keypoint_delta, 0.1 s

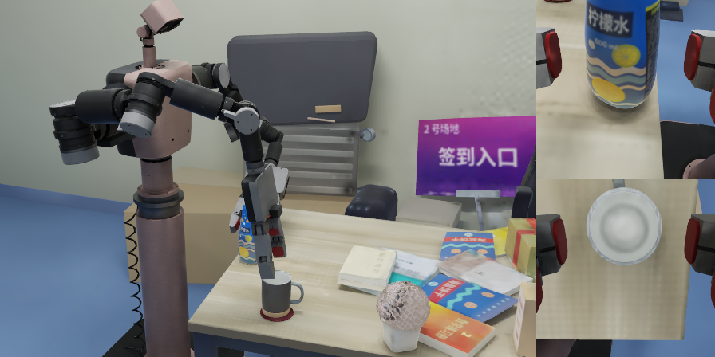R 16 786 1487, 17 98 -5, -30 0 -96, 106. L -51 838 1816, -20 47 -86, -97 1 23, 106. Camera 931, 0 34 94, 100 0 0

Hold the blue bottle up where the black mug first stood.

R500500500502500504499500496 L497505490500501498501501499
